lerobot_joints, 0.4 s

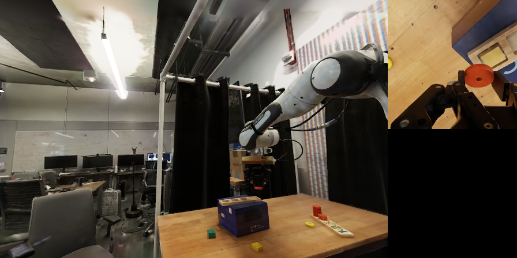R joints -5 4 -6 -114 -6 127 39, 595 -142 195, 12 -11 -99, 75 67 2, 36. Camera -63 498 392, 91 -40 14, -39 -92 -4
{"j1.pos": -5.4, "j2.pos": 4.4, "j3.pos": -6.5, "j4.pos": -114.0, "j5.pos": -6.0, "j6.pos": 127.4, "j7.pos": 39.0, "grip.pos": 43}

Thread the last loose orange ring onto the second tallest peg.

{"j1.pos": -22.1, "j2.pos": 6.7, "j3.pos": -3.2, "j4.pos": -120.1, "j5.pos": 3.9, "j6.pos": 143.1, "j7.pos": 9.7, "grip.pos": 0}
